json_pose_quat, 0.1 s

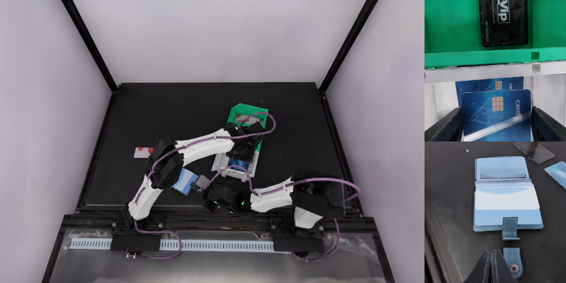R 120 66 72, 42 70 -58, 86 -51 0, 0. L 274 -102 96, 27 -15 -95, -32 -94 6, 53. Camera -182 -3 965, 51 3 -86, 2 -100 -2
{"right": {"position": [0.120, 0.066, 0.072], "rotation": [0.228, -0.770, -0.441, -0.401], "gripper": 0.000}, "left": {"position": [0.274, -0.102, 0.096], "rotation": [0.054, 0.975, -0.157, 0.147], "gripper": 0.053}}

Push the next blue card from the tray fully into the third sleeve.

{"right": {"position": [0.121, 0.066, 0.072], "rotation": [0.227, -0.770, -0.440, -0.402]}, "left": {"position": [0.273, -0.100, 0.117], "rotation": [0.065, 0.973, -0.156, 0.157], "gripper": 0.049}}
